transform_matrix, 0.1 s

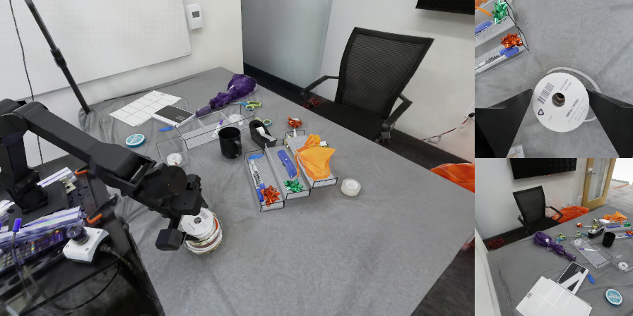R 368 -383 85, 49 -25 -84, -70 -68 -21, 86. Camera 271 -740 606, 40 63 -66, 82 -58 -5
matrix: 0.517 -0.705 0.486 0.368 -0.690 -0.679 -0.251 -0.383 0.507 -0.205 -0.837 0.085; gripper: 0.086

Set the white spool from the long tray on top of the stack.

matrix: 0.517 -0.705 0.485 0.356 -0.690 -0.679 -0.251 -0.377 0.506 -0.205 -0.838 0.107; gripper: 0.085
